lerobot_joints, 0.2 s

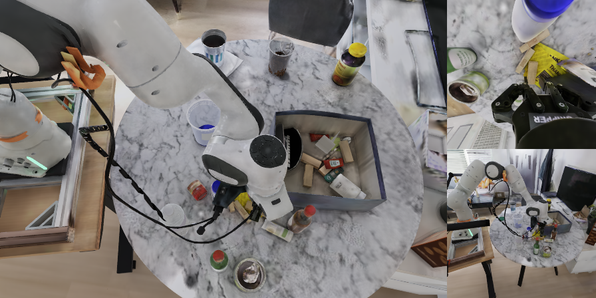R joints -9 43 -9 -105 13 154 -2, 615 -211 56, 6 -4 -100, 44 90 0, 36. Camera 489 -434 880, 4 45 -89, 100 -7 0
{"j1.pos": -9.4, "j2.pos": 43.4, "j3.pos": -8.9, "j4.pos": -105.4, "j5.pos": 13.4, "j6.pos": 153.8, "j7.pos": -1.7, "grip.pos": 41}

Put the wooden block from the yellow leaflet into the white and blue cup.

{"j1.pos": -9.9, "j2.pos": 44.4, "j3.pos": -8.4, "j4.pos": -104.3, "j5.pos": 13.9, "j6.pos": 154.1, "j7.pos": -2.8, "grip.pos": 41}
